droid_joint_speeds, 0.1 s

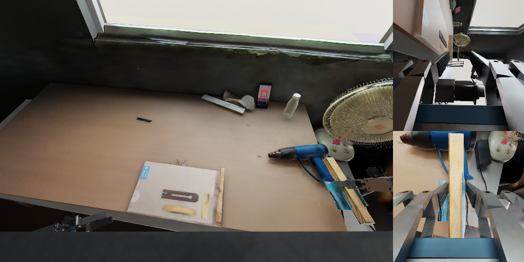R joints 83 -30 -76 -99 62 74 -3, 370 -585 314, 42 3 -91, 7 -100 0, 39. L joints -78 -83 48 -72 -93 115 23, 240 321 324, 33 -94 0, 2 1 100, 47. Torso joints 132. Base. Camera 54 -1 1020, 64 0 -77, 0 -100 -1

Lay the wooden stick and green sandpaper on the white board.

[0.54, -0.23, -0.51, -0.32, -0.16, 0.24, -0.05, 0.64, 0.00, 0.00, 0.00, 0.00, 0.00, 0.00, 0.00, 0.49, 0.000, 0.000, 0.000, 0.00]
